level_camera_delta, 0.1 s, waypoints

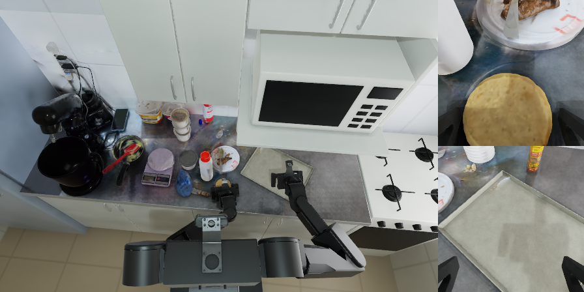R 304 1109 549, -8 64 76, 99 0 11, 100. L 21 1257 549, -11 65 75, 99 0 15, 94. Camera 1274, 0 84 54, 100 0 0

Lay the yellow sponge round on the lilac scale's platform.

R500500500500501501501 L500500500501500501498
